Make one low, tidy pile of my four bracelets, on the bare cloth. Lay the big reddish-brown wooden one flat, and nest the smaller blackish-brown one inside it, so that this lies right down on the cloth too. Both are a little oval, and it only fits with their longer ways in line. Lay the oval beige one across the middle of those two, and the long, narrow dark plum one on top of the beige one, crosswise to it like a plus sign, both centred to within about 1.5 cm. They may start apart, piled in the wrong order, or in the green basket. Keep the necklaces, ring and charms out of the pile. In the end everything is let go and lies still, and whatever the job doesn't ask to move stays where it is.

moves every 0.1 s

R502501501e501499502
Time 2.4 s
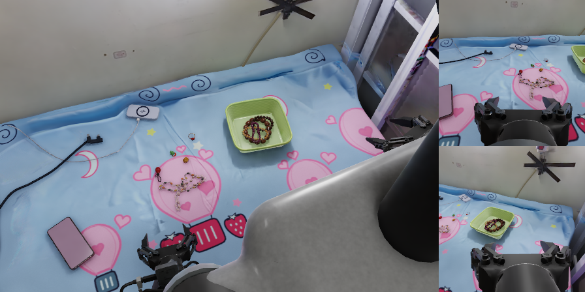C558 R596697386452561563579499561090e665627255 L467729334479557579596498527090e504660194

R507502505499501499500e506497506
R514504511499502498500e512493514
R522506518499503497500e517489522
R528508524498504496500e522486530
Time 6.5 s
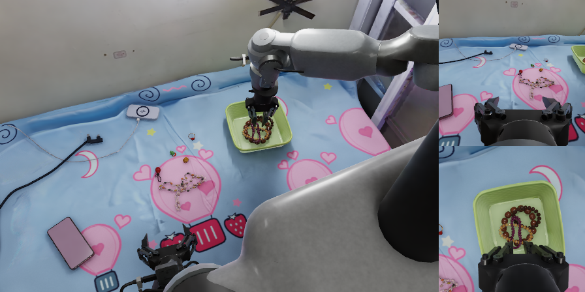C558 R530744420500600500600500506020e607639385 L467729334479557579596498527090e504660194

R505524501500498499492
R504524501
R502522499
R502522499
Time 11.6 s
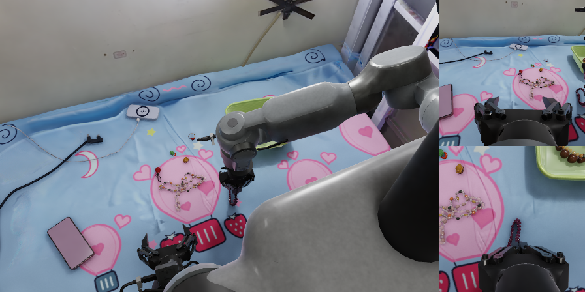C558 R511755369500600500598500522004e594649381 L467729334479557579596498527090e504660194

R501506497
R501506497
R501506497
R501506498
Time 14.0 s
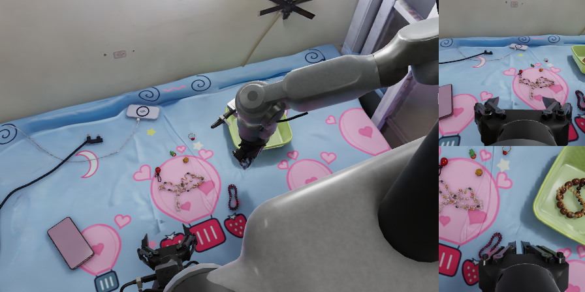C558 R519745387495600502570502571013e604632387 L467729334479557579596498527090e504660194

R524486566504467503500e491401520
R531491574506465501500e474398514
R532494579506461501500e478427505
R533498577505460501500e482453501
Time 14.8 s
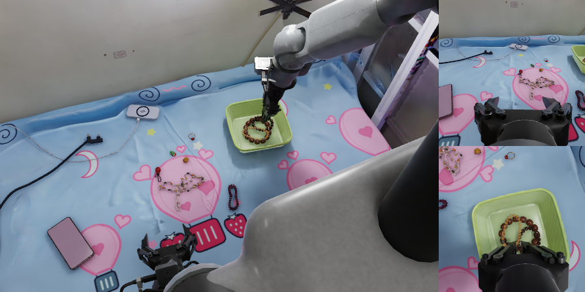C558 R534744426486599500500500600013e595600392 L467729334479557579596498527090e504660194

R500499505
R498499500
R498499500
R498499501
R498499501
R498499501
R499499501
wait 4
R495504500
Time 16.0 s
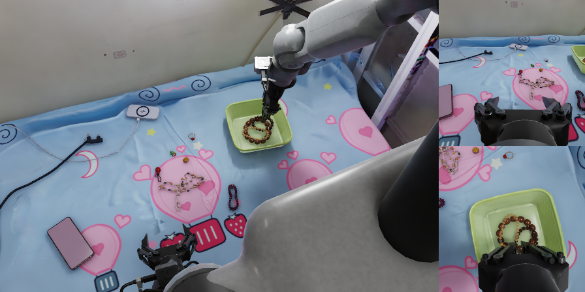C558 R533744427486599501499499600013e594600392 L467729334479557579596498527090e504660194

R491509501
R485516500
R482521499e474516499
R484524498e474518498
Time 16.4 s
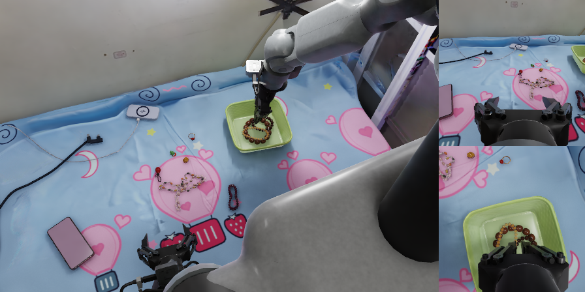C558 R527750428486599501500499600013e588605392 L467729334479557579596498527090e504660194

R490525498
R497521498
R500515497
R501508498
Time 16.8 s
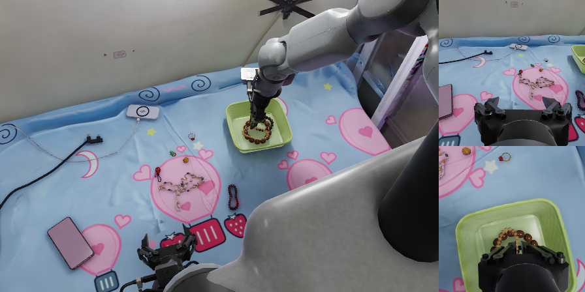C558 R525756428486599501500499600013e583610391 L467729334479557579596498527090e504660194

R501505498
R501503498499499500488
R501503498499499500488
R501503499500499500494
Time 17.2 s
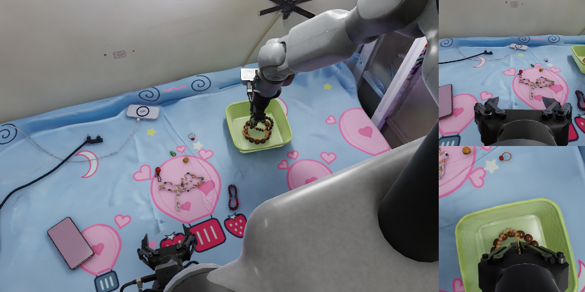C558 R525757428486599500499500600006e583611391 L467729334479557579596498527090e504660194

R501503499
R501502499
hold
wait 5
R500493500
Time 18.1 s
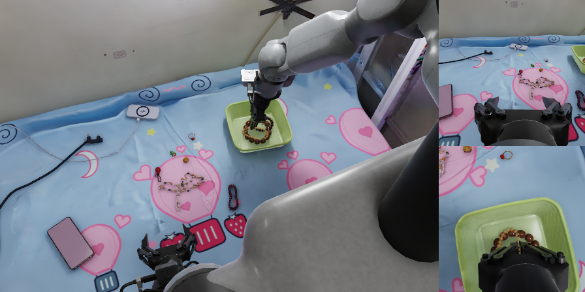C558 R525757427486599500498500600006e583610391 L467729334479557579596498527090e504660194

R500486500
R502467500
R504452500
R516446494500499501496
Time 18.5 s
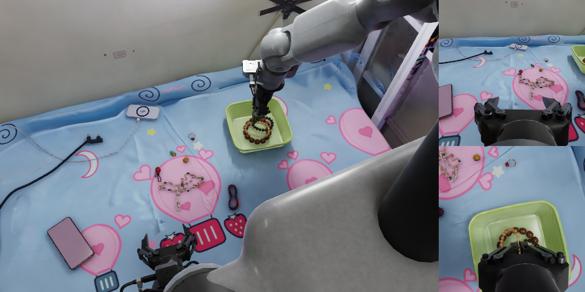C558 R527745425486599499497500600006e588600391 L467729334479557579596498527090e504660194

R529448487501496501496
R544459479501495500496e536447491
R549466475500495500496e536452488
R555477472500495499496
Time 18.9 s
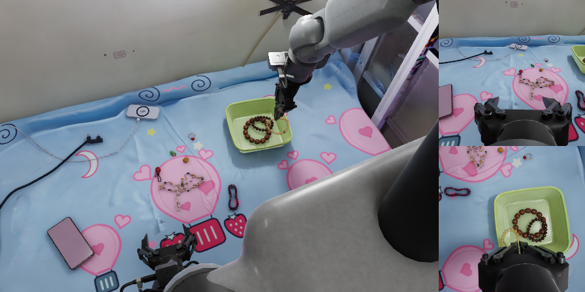C558 R543730416487599499489500599006e601582388 L467729334479557579596498527090e504660194

R555484471500495500496
R556493468500496501496
R556497468500496501496
R554510468499496500496
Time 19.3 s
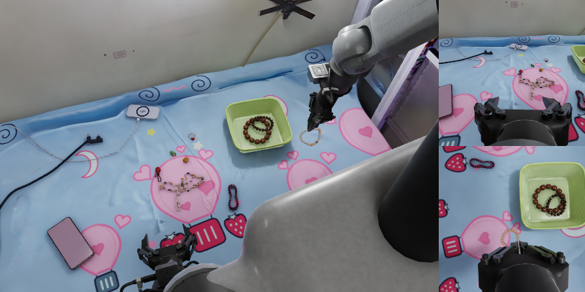C558 R565729404487599498481499598006e617575383 L467729334479557579596498527090e504660194

R550520471499496500496
R542531475499496500496
R534537478499496500496
R523530484
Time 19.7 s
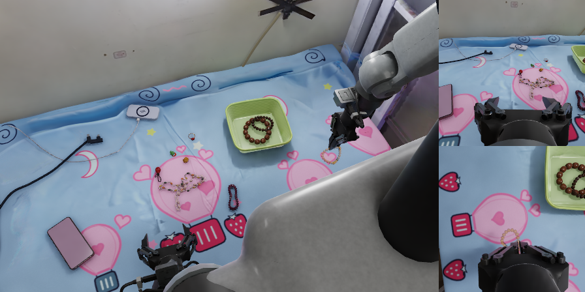C558 R580740396487599497474500597006e624580383 L467729334479557579596498527090e504660194

R517521489499499500496
R507509497
R503504499
R499500501
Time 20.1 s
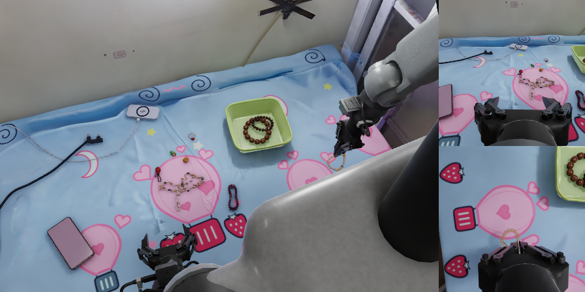C558 R583744394487599496473500596006e625583384 L467729334479557579596498527090e504660194

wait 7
R500509500
R500518500
R497521501
R493519503
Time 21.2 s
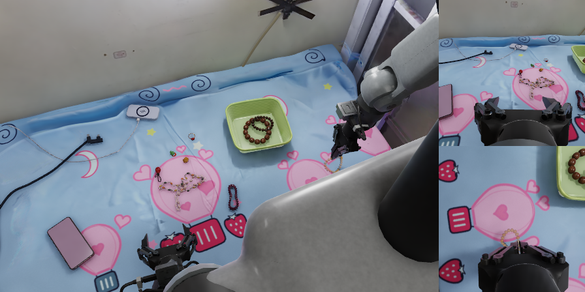C558 R582750395486599496474500597006e623588386 L467729334479557579596498527090e504660194

R488518505
R487518505
R488517505
R491516505
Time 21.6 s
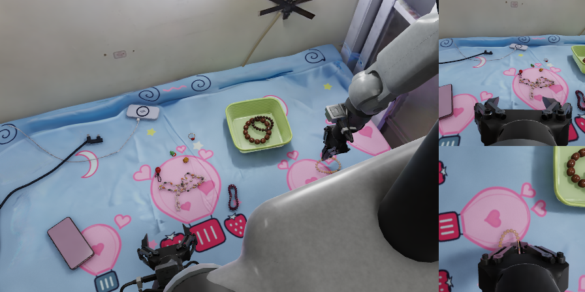C558 R577756398486599497474500597006e618594388 L467729334479557579596498527090e504660194

R494515503
R496514501
R499509499
R500504499
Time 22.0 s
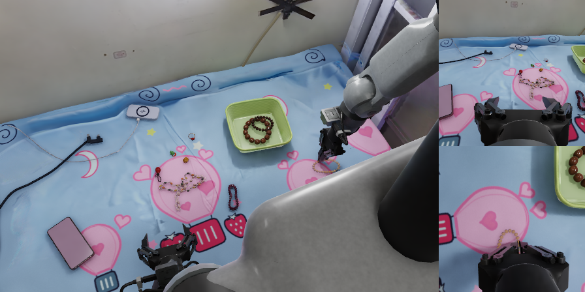C558 R576760398487599496474500596006e615597389 L467729334479557579596498527090e504660194

R500501499500500500514
R500500500500500500510
R500500499500500500508
hold
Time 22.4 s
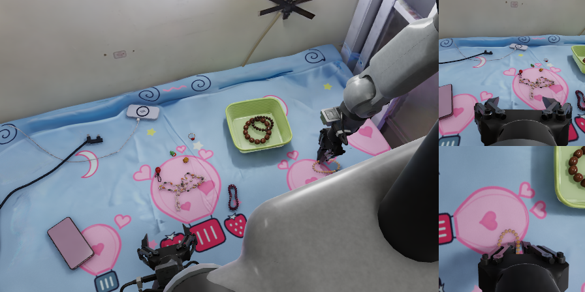C558 R576760398487599497474500596015e615597389 L467729334479557579596498527090e504660194

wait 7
R496492503
R491483507
R480466515501506500500
R472454520501513500500
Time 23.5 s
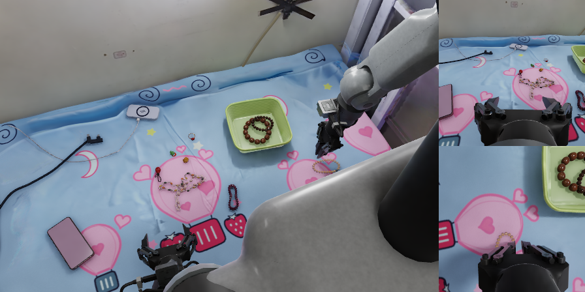C558 R572752401488599497481501598015e615592389 L467729334479557579596498527090e504660194

R457459528501515501500
R451469534501515501500
R446486537501515501500
R445498537501515501500
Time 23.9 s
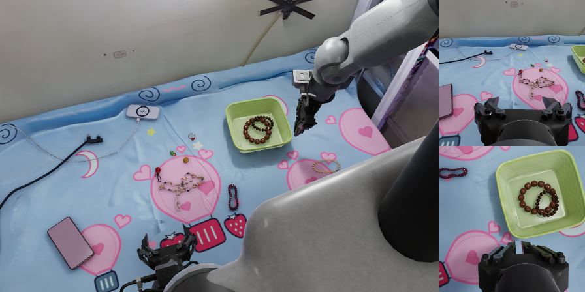C558 R554742414487599500504500600015e609589389 L467729334479557579596498527090e504660194

R449508533501513501500
R453511529500512500500e456519506
R467510520500509500500e462512504
R478507514501504500500
